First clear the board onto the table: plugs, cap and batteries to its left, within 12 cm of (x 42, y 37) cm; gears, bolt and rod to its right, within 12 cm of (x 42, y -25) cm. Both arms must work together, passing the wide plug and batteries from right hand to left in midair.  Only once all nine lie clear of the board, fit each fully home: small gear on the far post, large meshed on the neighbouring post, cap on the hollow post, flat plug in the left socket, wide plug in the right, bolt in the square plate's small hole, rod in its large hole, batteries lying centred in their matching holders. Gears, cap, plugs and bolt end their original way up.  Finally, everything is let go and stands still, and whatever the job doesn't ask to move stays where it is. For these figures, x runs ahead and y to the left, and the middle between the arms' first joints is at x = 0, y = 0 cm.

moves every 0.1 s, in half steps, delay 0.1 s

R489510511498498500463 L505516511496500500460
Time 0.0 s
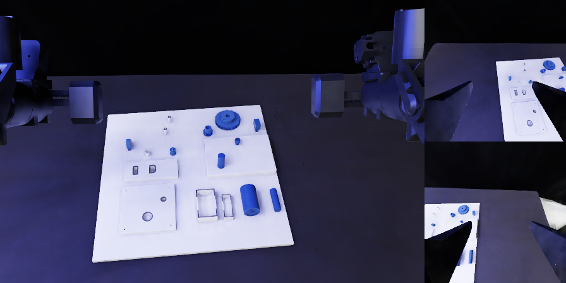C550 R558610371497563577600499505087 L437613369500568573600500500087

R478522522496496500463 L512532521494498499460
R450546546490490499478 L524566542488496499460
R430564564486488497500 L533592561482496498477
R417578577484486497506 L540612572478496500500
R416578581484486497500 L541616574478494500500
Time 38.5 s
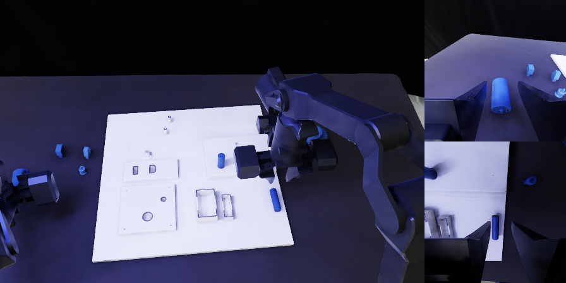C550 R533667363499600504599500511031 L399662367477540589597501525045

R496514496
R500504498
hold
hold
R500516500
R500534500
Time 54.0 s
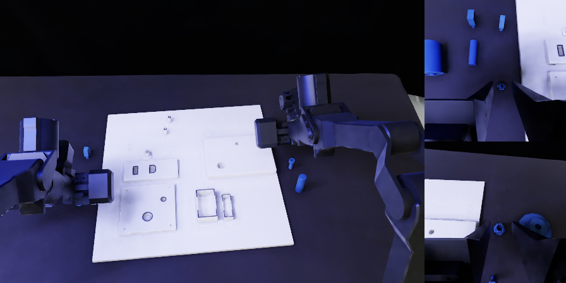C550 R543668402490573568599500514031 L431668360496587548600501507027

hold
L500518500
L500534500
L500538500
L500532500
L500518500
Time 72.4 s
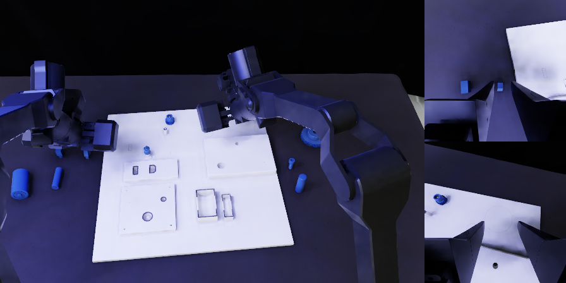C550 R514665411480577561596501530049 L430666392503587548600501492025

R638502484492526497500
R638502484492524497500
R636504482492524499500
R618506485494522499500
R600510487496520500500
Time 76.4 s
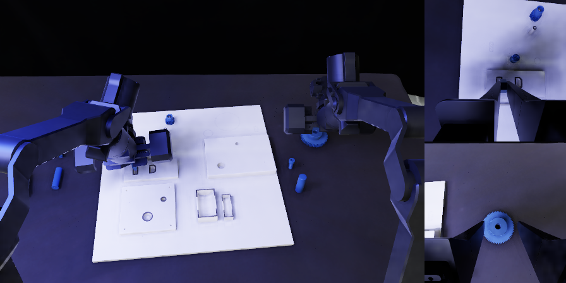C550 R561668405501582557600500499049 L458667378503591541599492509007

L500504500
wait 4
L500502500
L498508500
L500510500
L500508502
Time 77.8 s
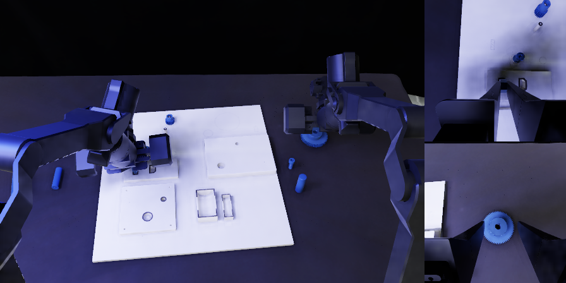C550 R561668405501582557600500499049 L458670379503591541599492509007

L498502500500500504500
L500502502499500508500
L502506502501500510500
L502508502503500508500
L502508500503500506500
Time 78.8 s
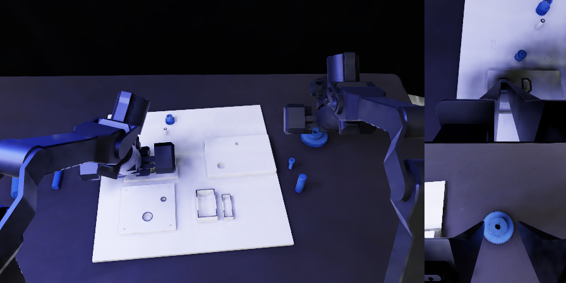C550 R561668405501582557600500499049 L458672379495587548600501509007

hold
hold
hold
R498516502 L500500500500500500515
R494534501 L500498500500500500515
R496538500 L500500500500500500509
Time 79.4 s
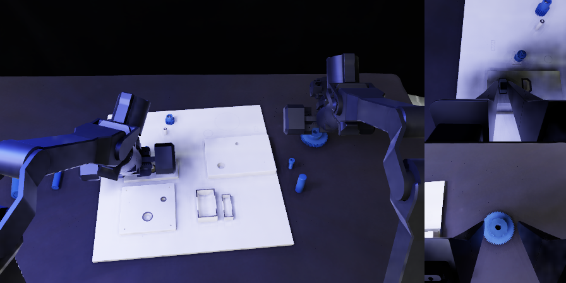C550 R561670405500582557600500499049 L458672379495587549600501509018

R498532500
R500518500 L500482500
R500506500 L500466500
R502500500500500500476 L475454508
R500500500500500502476 L448454517
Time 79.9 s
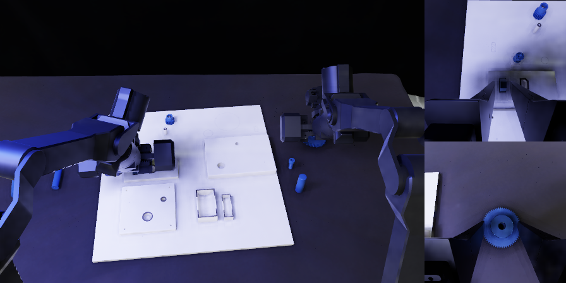C550 R560675405500582557600500500043 L457668379495587548600501509021

R500500500500500500489 L407470530502504502507
L382484538502506502507
R500482500 L368494542
R498462500 L370494542502504500500
R468446499500494500506 L390500536500504502500
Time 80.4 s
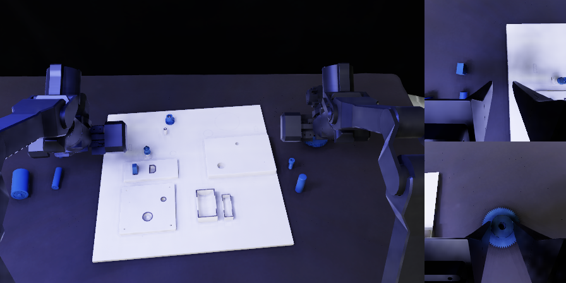C550 R560673405500583557600500500030 L431664387496587549600501507029

R438438500502488500500 L407504530500504502500
R394456500500480502500 L442512521
R371474500500474502500 L467514513
R356488499500472500500 L489510505
R355490501502472500500
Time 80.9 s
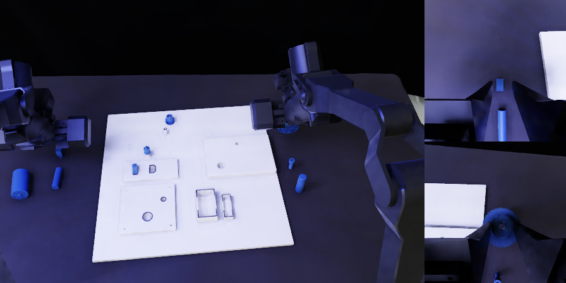C550 R538663406491582556599501515030 L414666392497588548600501505029

R357492501500472500500
R357490501500472500500
R357490499500472500500
R359494499500472500500
R357494499500472500500
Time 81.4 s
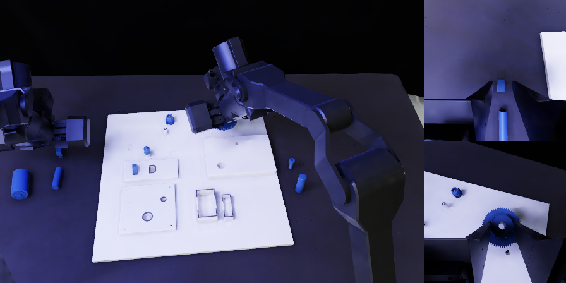C550 R502661406478582552592500539030 L414666392497587548600501505029

R359494501500472500500
R381506501502476500500
R402518499502480500500
R448528501500490500500
R480528500
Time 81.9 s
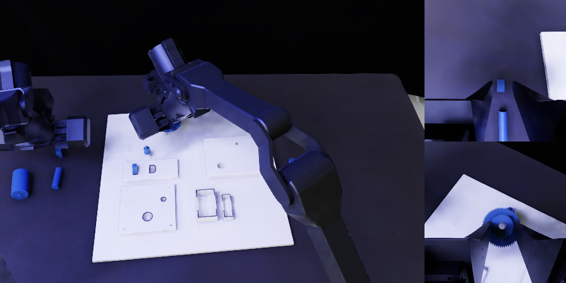C550 R472664406468582547583500556030 L414666392497587548600501505029

R498518502
R500508500
hold
hold
hold
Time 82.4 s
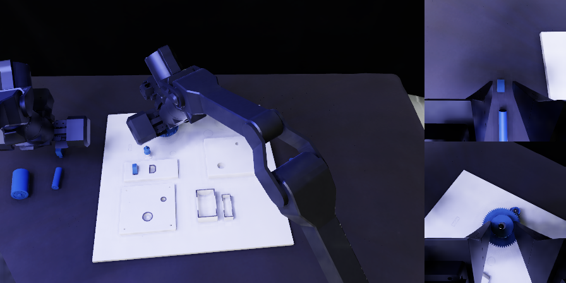C550 R471667406468582547582500557030 L414666392497587548600501505029

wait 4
R500502502
R498506502
R498506502
R500506500
R500508500
R500510500
R500510500
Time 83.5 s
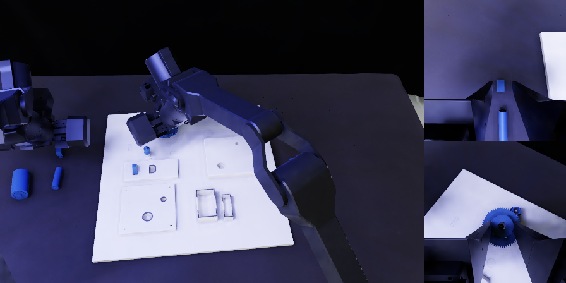C550 R471668406468582547582500557030 L414666392497587548600501505029

R500512500
R500510500
R500512500
R500512500
R500508500
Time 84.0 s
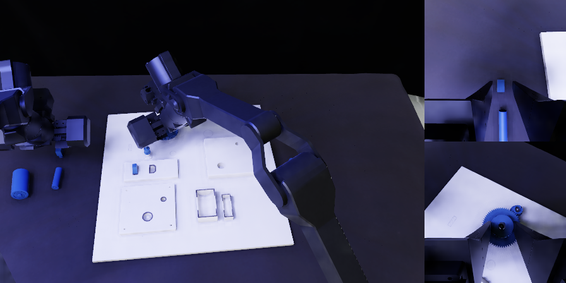C550 R471670406467582547582500557030 L414666392497587548600501505029

R500508500
R500510500
R500512500
R500514500
R500510500
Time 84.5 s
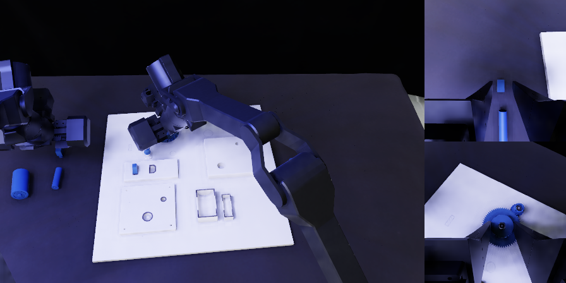C550 R471673406467582547582500557030 L414666392497587548600501505029

R500506500
hold
hold
R500504498
hold
R500504498
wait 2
R500500500500500500516 L500518500
R502500500500500500516 L500534502500498500500
R500500500500500500509 L498536502
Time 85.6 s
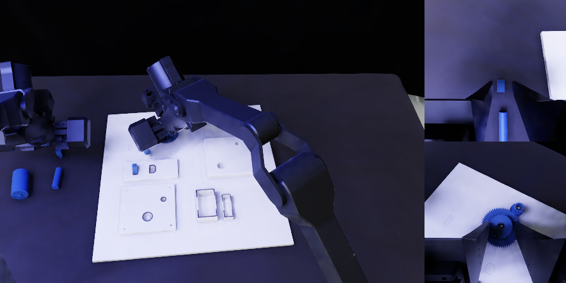C550 R471673407467582547582500557042 L414668392497587549600501505029

L498530502
R502482500 L500516500
R500466500 L498506500
R527458492500504500500 L500500500500498500479
R552452485500510500500 L498500500500498500479
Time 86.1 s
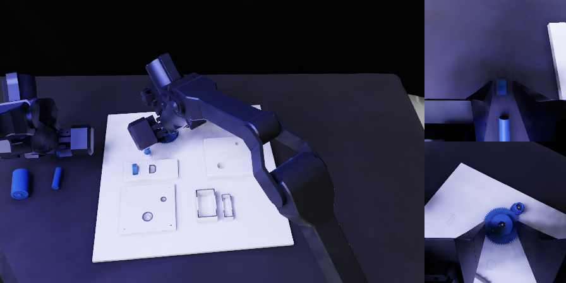C550 R472670406468583546582500557044 L414673392497587549600500505021

R593472472498518500485 L500498500500500500493
R618488464496520500485
R634500460496522498495 L500484500
R634500460498524498506 L500470500
R632502460498524500500 L508446499
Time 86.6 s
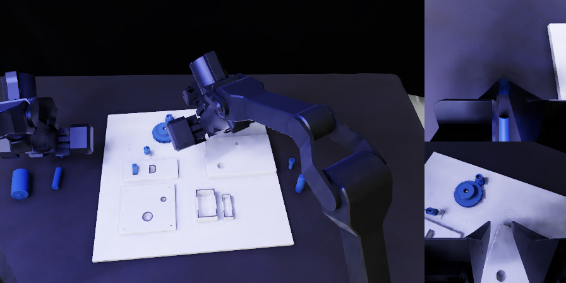C550 R498666397476585548590501543029 L414671392497587548600500506009

R632500460496524500500 L514434495
R632502460496524498500 L553442487498500496500
R630502460496522498500 L586460478497498494500
R614500466498520498500 L613484470495498493500
R597500471498516500500 L619496469495498493500
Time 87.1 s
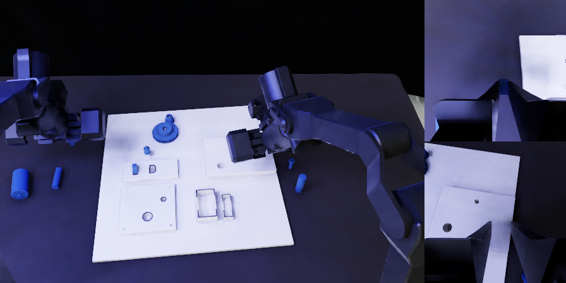C550 R531666387488587549597500524028 L427659389499588547600498506009

R562498480500510500500 L623500469493498493500
R541498488500506500500 L623498469495498491500
R516496497 L617506470495496493500
R506496503 L615512472495498493500
R498496502 L586530480496498496500
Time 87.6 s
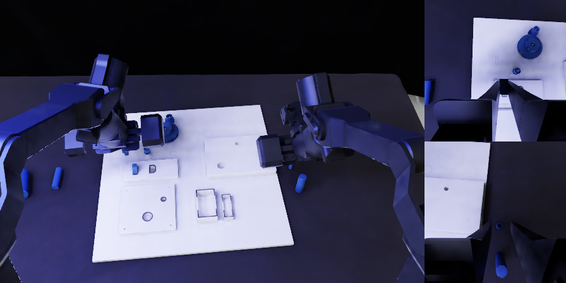C550 R543666383492587548599500517028 L457659382502590543599494508009

R500496502 L558546485496498496500
R500496502 L525544494
L508532499
L500514500
L498506498
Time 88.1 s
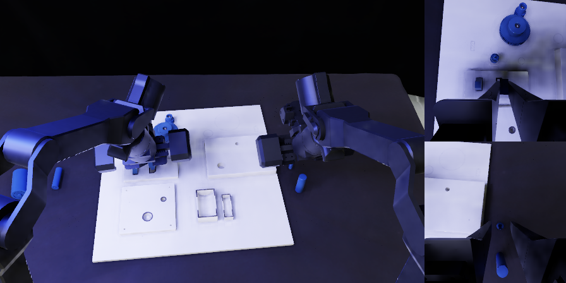C550 R543666383492587549599500517028 L467668379504591541599492510009

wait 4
L500502502
L502506502
L502510500
L500508500
L498506500
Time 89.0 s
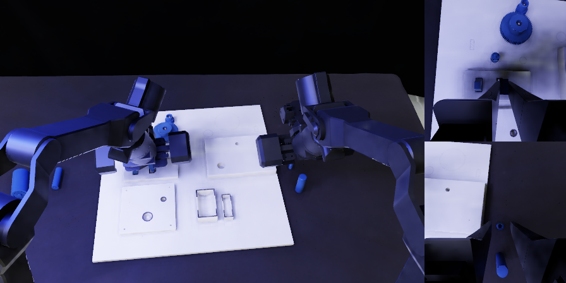C550 R543666383492587549599500517028 L467669380504591541599492509009

L496506500
L494506499
L492504499
L494502499
L498502502500500504500
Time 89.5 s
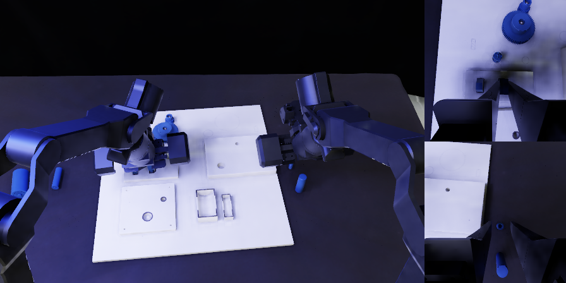C550 R543666383492587549599500517028 L466670380504591542599492509009

L500504502499500508500
L500506502501500510500
L502508500503500508500
L502508500503500506500
L502508498505500507500
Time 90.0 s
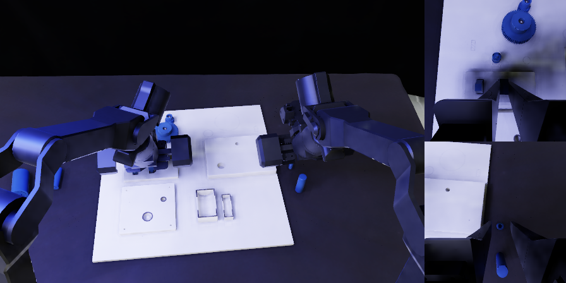C550 R543666383492587549599500517028 L467671380498590543600498509009

L502508498508500505500
L500510498510498503500
L500506498508498503500
hold
hold
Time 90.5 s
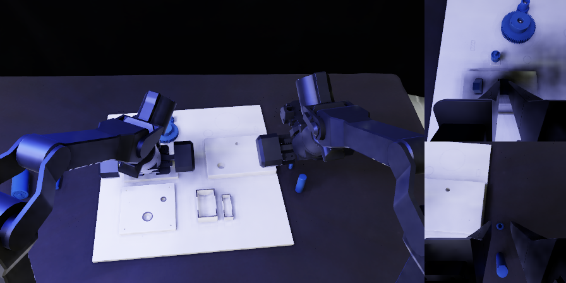C550 R543666383492587549599500517028 L467672380495587549600501509009

hold
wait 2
R500516500 L498500500500500500516
R502534500 L498500500500500500516
R502540500 L500500498500500500509
R500534500
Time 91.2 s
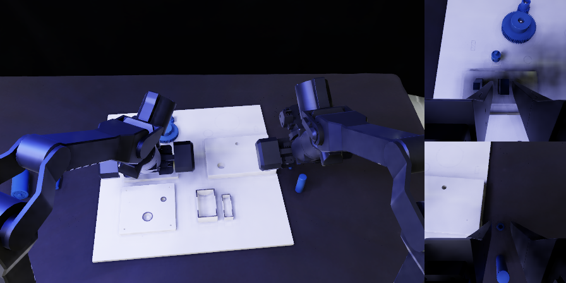C550 R543670383491587549599500517028 L467672380495587549600501509025

R500518498 L500484498
R500506498 L498466500
R500502500500500500480 L474450498498498500500
R500502500500500500480 L451446492496496500500
R500500498500500500492 L411464486490494499526
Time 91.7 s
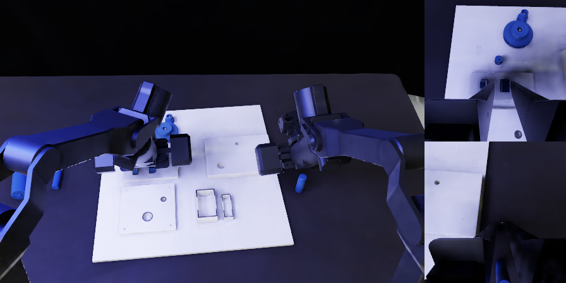C550 R543673383492587549599500517012 L464665379495588548599500510023

L383482481488494499526
R498482498 L367496480486492499513
R498464500 L369500478486492499500
R473448490498492500500 L369500478486492499500
R444444481496484498500 L369498480486492499500
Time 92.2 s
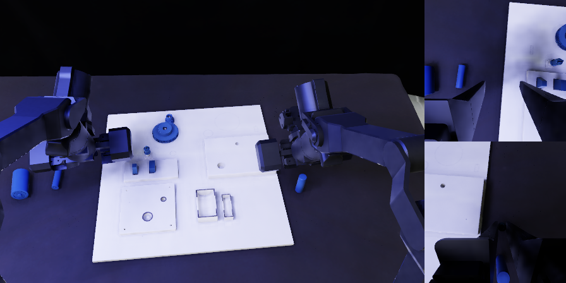C550 R542668383491587548598500518009 L434662374493593537599500517050

R401462467494474495500 L369500480486492499500
R377482459492468495500 L371502480486492499500
R366492454492464497500 L391508482488494499500
R368496454492466495500 L409512486490496499500
R367498456492466495500 L446518493494498499500
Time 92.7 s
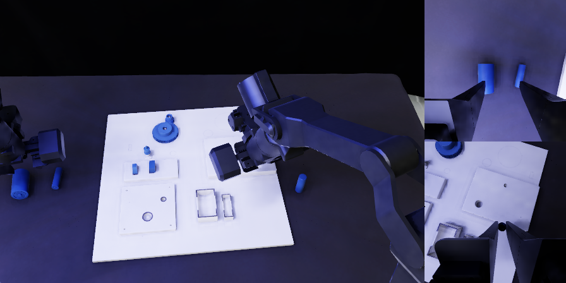C550 R515662374483590540591499542009 L404663370493596526597501523050

R364498454490464495500 L472520495
R367500456490466495500 L492514499
R368502454492466495500 L498504500
R389512462492470497500
R411524468494476497500
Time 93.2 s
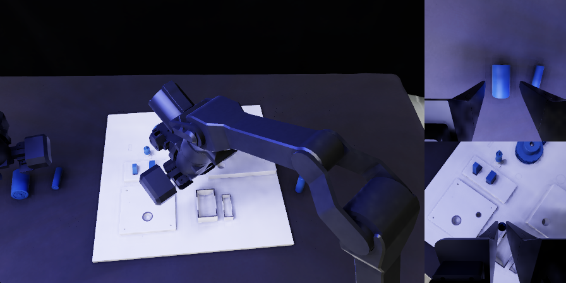C550 R482662363476593527574499567009 L398666369493597524597501524050

R451532484496488498500
R480532494
R498520502
R500508502
hold
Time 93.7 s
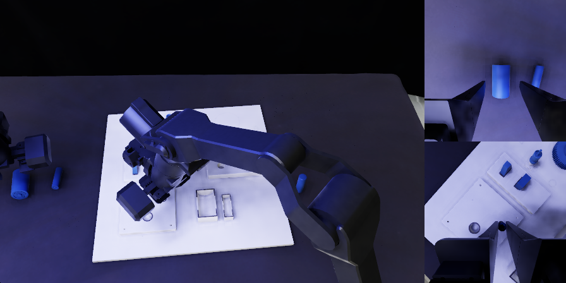C550 R473668360475594523568500573009 L398666369493597524597501524050

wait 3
R500502500
R500506500
R502512500
R500508500
R500506500
R500504500
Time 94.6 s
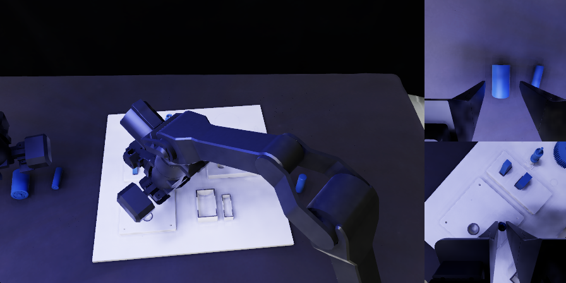C550 R473669360475594523568500573009 L398666369493597524597501524050

R500506500502500502500
R500506500
R502508498509500509500
R502504498514500517500
R502506496513500513500
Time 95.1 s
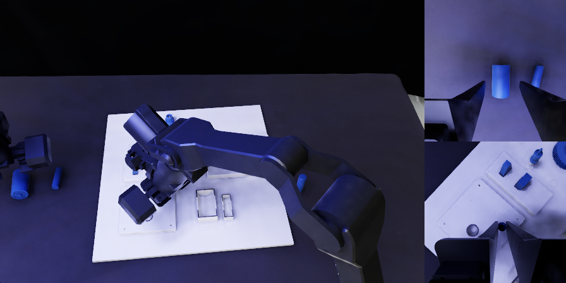C550 R473670360471592527568500573009 L398666369493597524597501524050

R502506498507500509500
R502506498505500507500
R502508498505500507500
R502506498
R502504498
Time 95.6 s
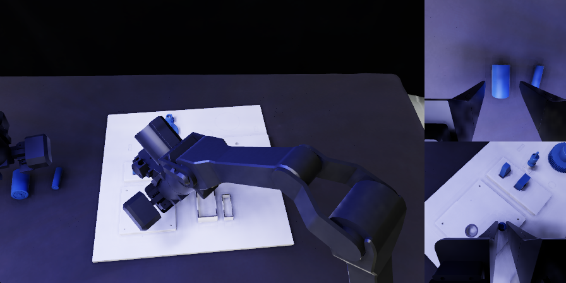C550 R473671360464587534568500573009 L399666369493597524597501524050

hold
R500504498
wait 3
R502502500500500500516 L500520502
R502500500500500500516 L497540506
R500500500500500500510 L497542506
R498494502 L498534504
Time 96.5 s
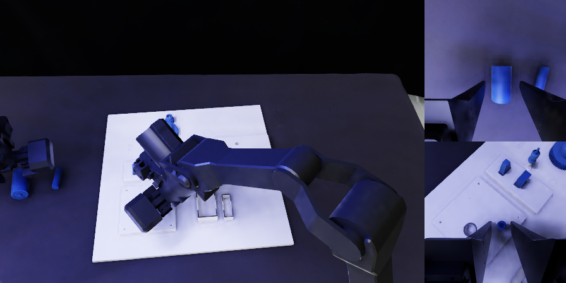C550 R474672359465587534569500573026 L398670369493597524597501524050

R498478502 L500518502
R500460502 L500508500
R516442499500502502500 L500500502500500500476
R530432501500506502500 L500498502500500500476
R572454505500516500508 L498498502500500500490
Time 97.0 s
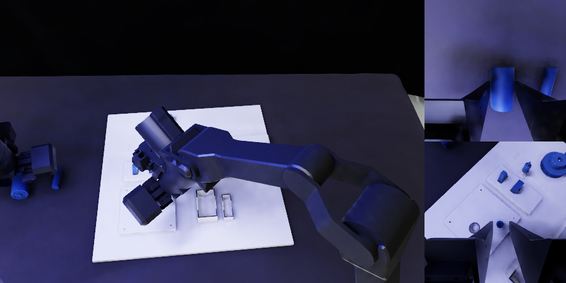C550 R475664359464587534569500572024 L398674370494597524597501524033

R606480508500524498508
R630500510500528498500 L500482500
R634502510500530500500 L500464498
R636502508500530500500 L522444496500502500506
R638502510500532500500 L545436492
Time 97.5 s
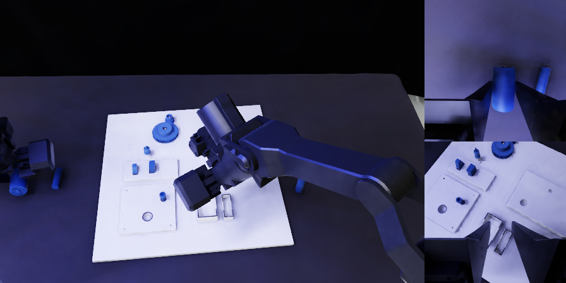C550 R503659361473587541583500555031 L399669370494597524597501524030

R638502508500530500500 L592452486500504500500
R638502508500530500500 L622476481500506500500
R636502508500530500500 L639492478498506500500
R634500508500530500500 L638494480500506498500
R618500507500526500500 L639498478500506498500
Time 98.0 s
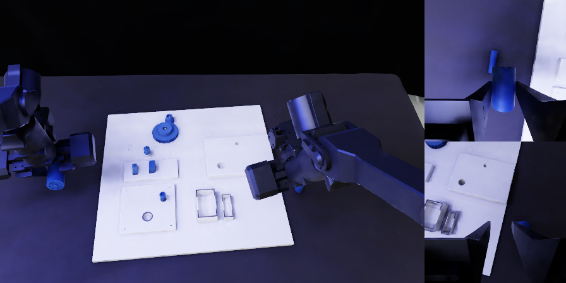C550 R538659364484587547595501531031 L425660366495597524598501519030

R600502507500522498500 L641498479500506500500
R564502504500514498500 L638498480500506500500
R542500502500508500500 L641498479500506500500
R518500500 L639496478498506498500
R506500501 L638496480
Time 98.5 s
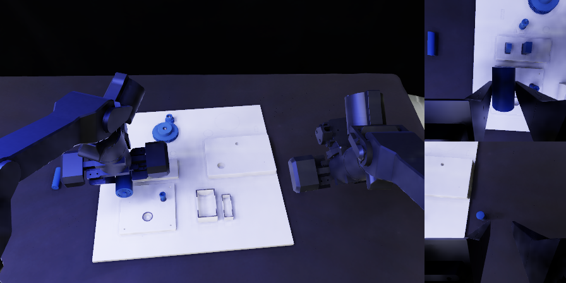C550 R556660365491587548599500517031 L460660361496597524599501514030

L639498478500506500500
L639500478500506500500
L616512482500506500500
L593524488
L551532495
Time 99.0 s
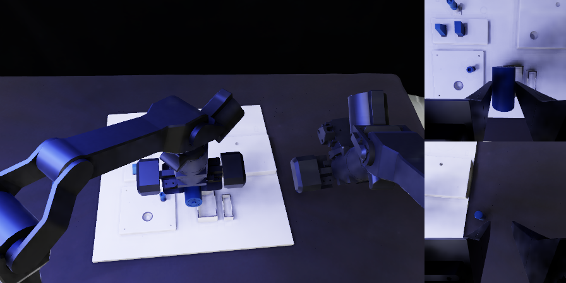C550 R557660365491587548599500517031 L492661356497597525600501509030

L520532498
L502518502
L500506500
hold
hold
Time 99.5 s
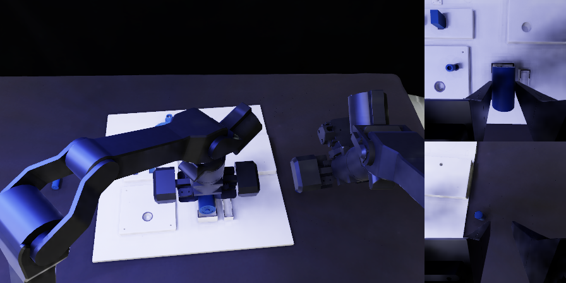C550 R557660365491587549599500517031 L497666356496597525600502509030

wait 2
L500502502500502498500
L500506502
L502508502
L502508500
L502508500
L500510500
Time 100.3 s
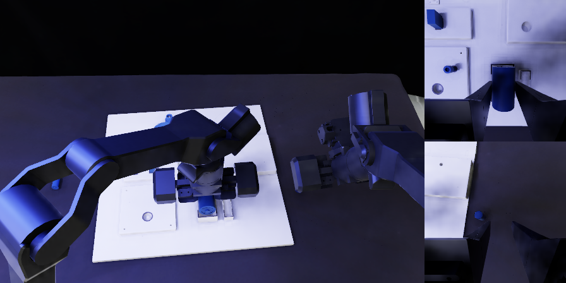C550 R557660365491587549599500517031 L497667356497597525600501508030

L500510500
L500510502
L500510502
L500512500
L500510500
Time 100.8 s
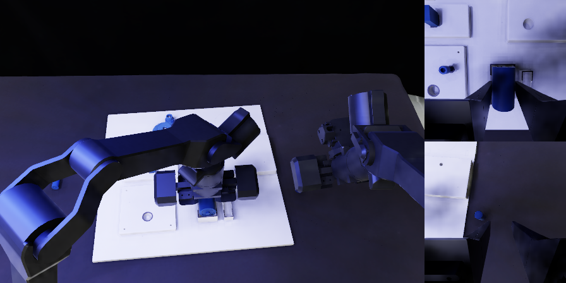C550 R557660365491587549599500517031 L497669356497597525600501508030

L500510500
L500508500
L500504500
hold
hold
